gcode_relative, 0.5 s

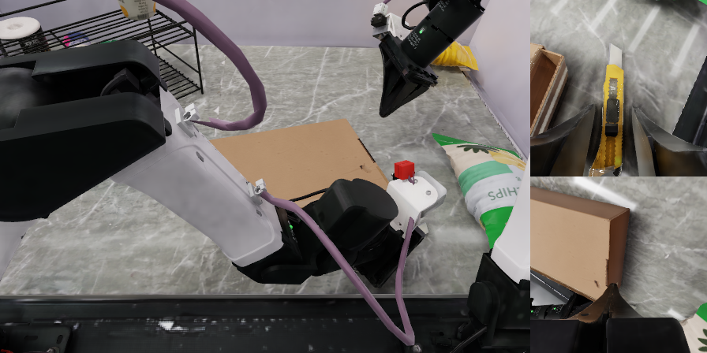R 363 -243 116, 5 49 -87, 31 -83 -45, 0. L 152 -225 18, 45 -79 -42, -87 -49 0, 45. Camera -148 -18 495, 68 -4 -73, -2 -100 3

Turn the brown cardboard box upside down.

T1 G91 G1 X-0.5 Y1.2 Z1.4 A0.3 B0.0 C0.0 S0.0
T2 G91 G1 X0.4 Y-0.8 Z5.2 A0.1 B0.0 C-0.2 S46.0
